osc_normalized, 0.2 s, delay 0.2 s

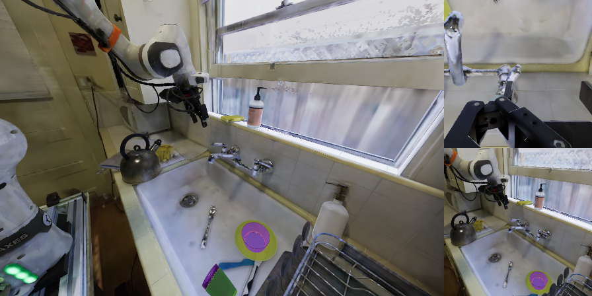R 568 80 297, 27 1 -96, -1 100 0, 75. Camera 239 -460 499, 58 67 -46, 76 -65 1

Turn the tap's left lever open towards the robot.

[-0.001, 0.002, 0.000, 0.000, 0.000, 0.000, -1.00]
